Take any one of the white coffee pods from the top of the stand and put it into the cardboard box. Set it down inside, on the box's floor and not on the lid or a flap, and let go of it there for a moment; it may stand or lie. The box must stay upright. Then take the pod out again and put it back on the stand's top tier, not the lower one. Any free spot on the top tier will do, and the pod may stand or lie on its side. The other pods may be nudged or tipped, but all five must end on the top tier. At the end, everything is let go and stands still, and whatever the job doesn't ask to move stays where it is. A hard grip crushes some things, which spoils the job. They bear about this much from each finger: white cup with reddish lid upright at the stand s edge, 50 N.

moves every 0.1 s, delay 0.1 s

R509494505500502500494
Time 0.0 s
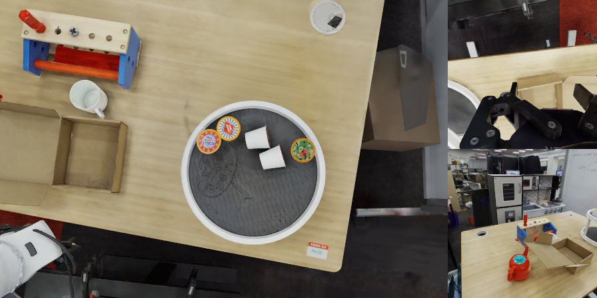C586 R415708223498600510405495530088e433605104

R518488511499505500494
R529481517499507500495
R538477522498509500500
R536478520497508500500
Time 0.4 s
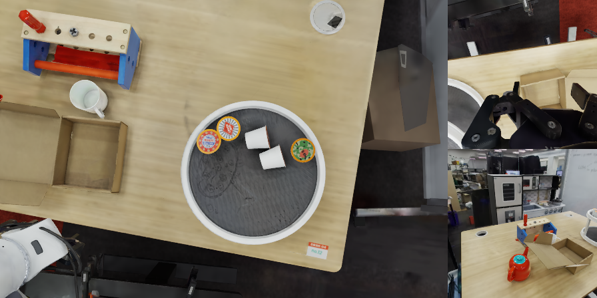C586 R420705226497599511406494535082e432605105

R537480521497508500500
R538482522496508499500
R542482524496509499500
R533486519496507499500
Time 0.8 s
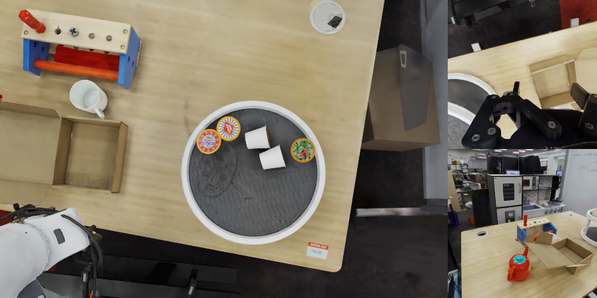C586 R430700232498600510410494543082e431603109

R534487520496507500500
R536488521496507500500
R541487523496509499500
R535490519497507499500
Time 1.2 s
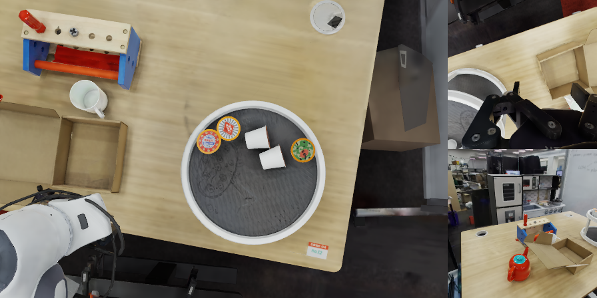C586 R439697237498600509413494549082e431602115

R536491520496508499500
R537492521496508500500
R542491524496510500500
R535493520496508500500
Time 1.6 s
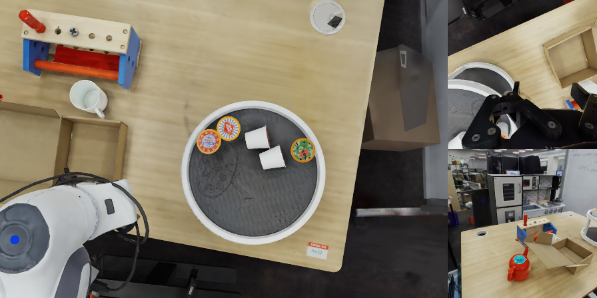C586 R449694243499600507417495555082e432600122

R537495521496508499500
R538496522496509499500
R543496524496510499500
R535496520496508500500
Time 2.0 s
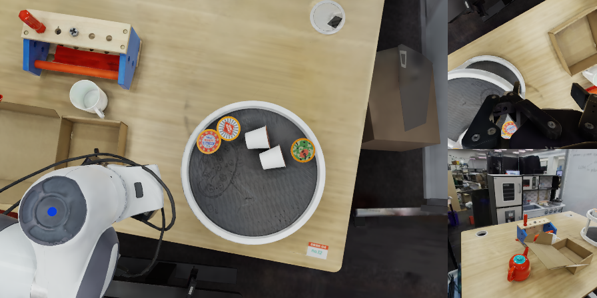C586 R459693249499600506421496561082e434599131

R537497521496508500500
R539498522496509499500
R543499525496510499500
R536499520497508499500
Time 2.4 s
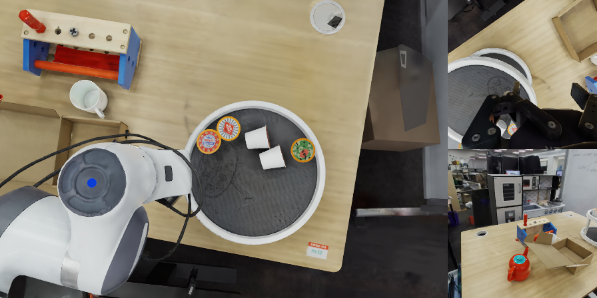C586 R469693255499600505426496567082e438599139

R537501521496509500500
R537501521496509500500
R538501521496509499500
R530500516497507499500
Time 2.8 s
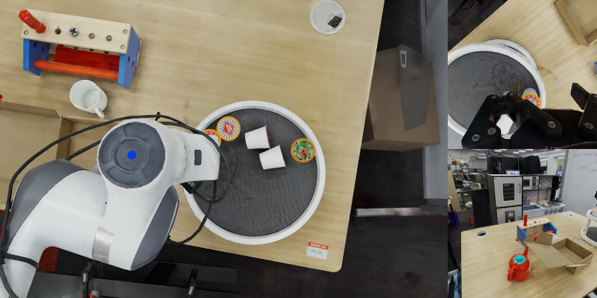C586 R479694261499600503432497573082e441599147

R527501514497506499500
R523500512497506499500
R522499510497505499500
R521499509497505499500
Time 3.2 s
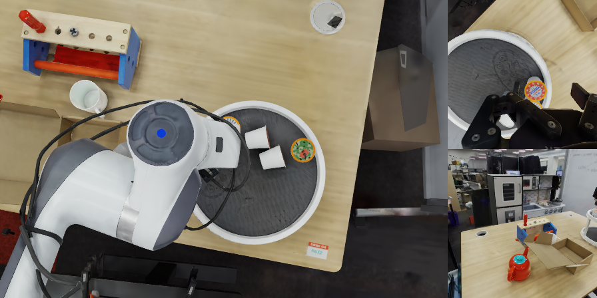C586 R486695266499600502436498577082e445601154

R518499507497504500500
R516499506497503500500
R515499505498503499500
R514499505498502499500
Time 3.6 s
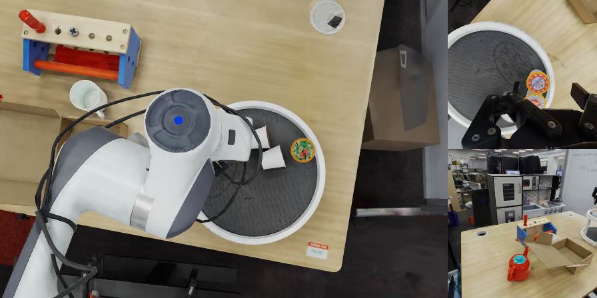C586 R490695268499600502438498578082e447602158

R513499504
R513499503
R511499502
R509498500
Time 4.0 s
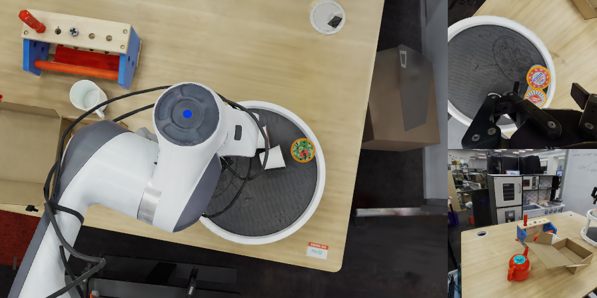C586 R492696270499600502438498579082e448602160

R507498499
R506497498
R506497497
R506497497
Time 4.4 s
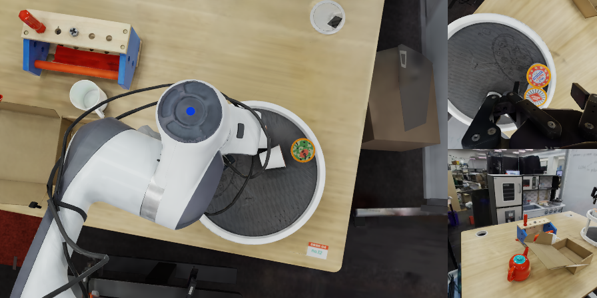C586 R493696270499600501438499579082e448603160

R505498498
R503499499
hold
hold
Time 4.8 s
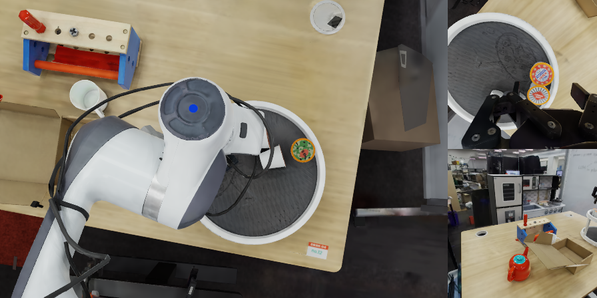C586 R494695269500600500439500579082e448603161

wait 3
R498507500
R497514499
R496524499
R496529499
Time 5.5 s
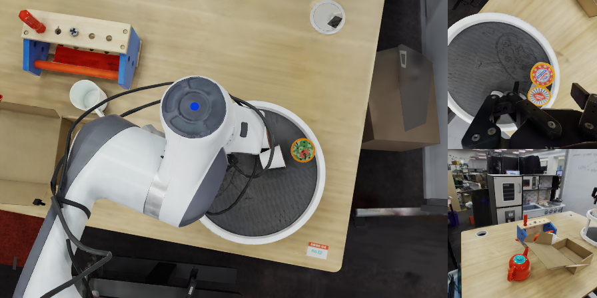C586 R494697269500600499439501579082e449603162

R496527500
R496525500
R496521500
R496518500
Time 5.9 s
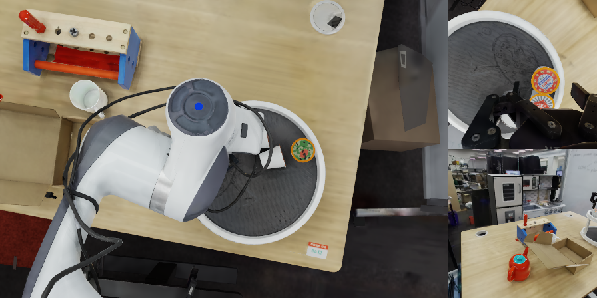C586 R494704269499600498439501579082e450604164

R496516500
R496512500
R496512500
R496512500
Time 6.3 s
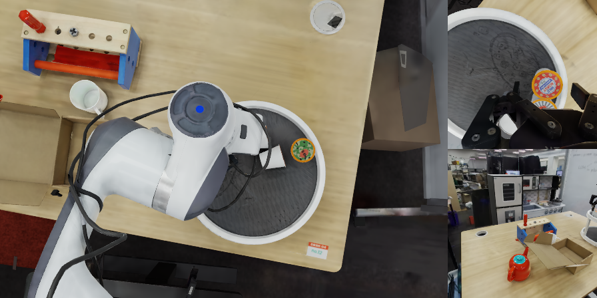C586 R494708269499600498439501579082e450605165

R496513500
R496512500
R496509500
R496506500
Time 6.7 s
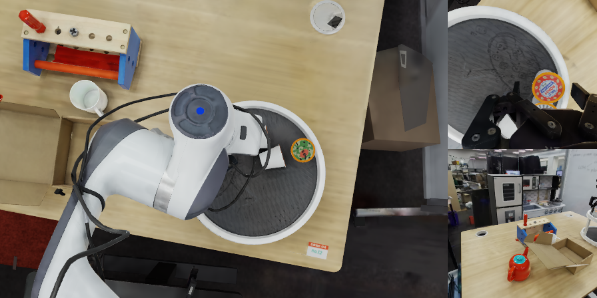C586 R494710269499600498439501579082e450605165

R496504500
R496503500
R496503499502500499460
R496501498501500500460
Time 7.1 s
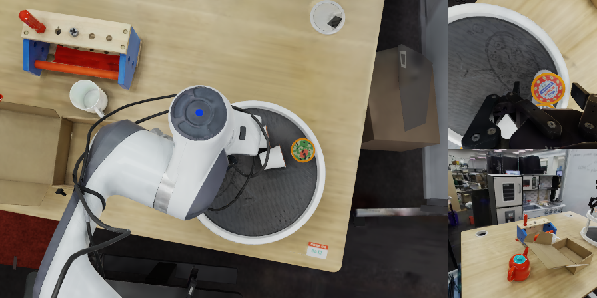C586 R494711270500600499439501579080e450605165

R497499497501500500460
R498497497501500500460
R499496498500500500465
R499497499500500500474
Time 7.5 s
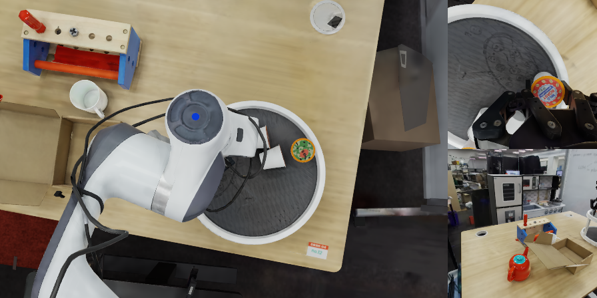C586 R493712269500600500439500579048e450605165

R500498499500500500477
R500500500500500500477
R500501500499500500477
hold
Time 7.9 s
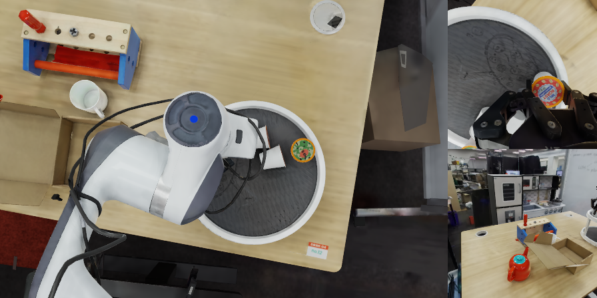C586 R493711269500600500439500579048e449604164

R500489500
R500477500
R490463500
R480452500499501500490
R467459500499502500490
R458470499499503500490
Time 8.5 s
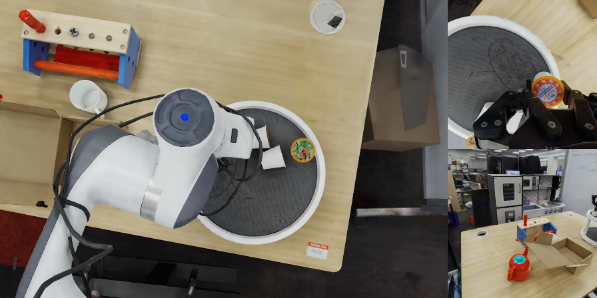C586 R490703269500600501439500580048e448603161

R453483497499503501490
R466493496
R466499494498502501490
R464500493498503501490
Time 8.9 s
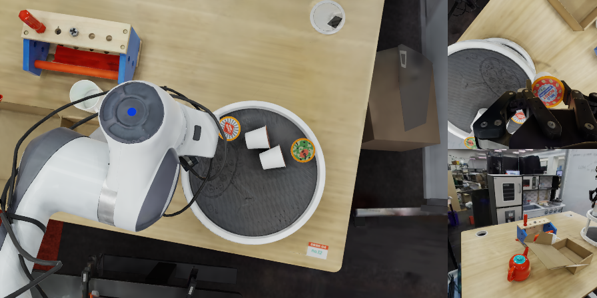C586 R476696269500600501441499581048e444601156

R457500493499504501490
R464499494
R462498494
R461498494499503500490
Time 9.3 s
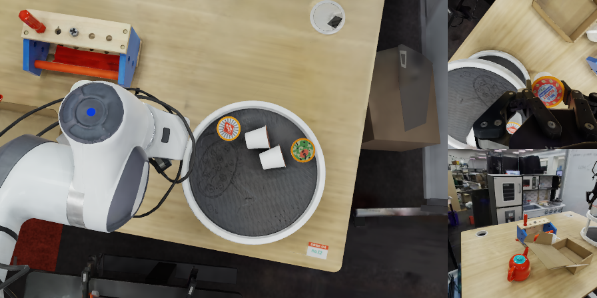C586 R466697269500600500444500583048e442601154

R456498495500504501490
R465499495500503501490
R464499495500503501490
R462499496500503501490
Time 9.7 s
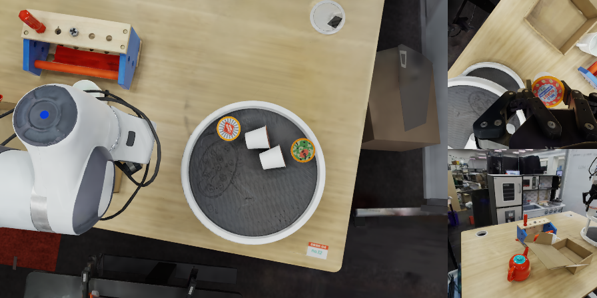C586 R453697267501600500446500584048e439600152

R456499497500504501490
R464499498500503501490
R462500497500503501490
R461501497500503502490
